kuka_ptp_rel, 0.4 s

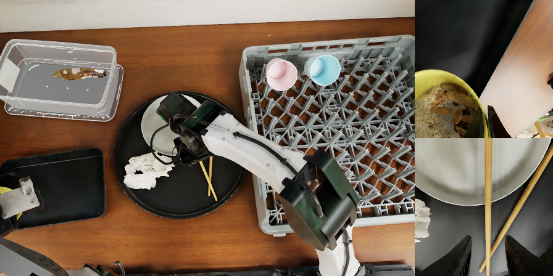R joints 44 119 94 -57 4 24, 314 48 80, 14 6 -99, 35 -94 -1, 32. L joints 55 90 63 -61 -3 112, 154 476 105, -3 5 -100, -86 -51 0, 7. Camera 32 28 894, 36 -1 -93, -4 -100 -1

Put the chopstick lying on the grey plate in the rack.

R: PTP_REL {A1 0.12, A2 -0.33, A3 -5.42, A4 5.06, A5 0.03, A6 0.11}
R: GRIP(31.4)
L: PTP_REL {A1 0.00, A2 0.06, A3 0.00, A4 0.04, A5 0.00, A6 0.07}
L: GRIP(0.0)
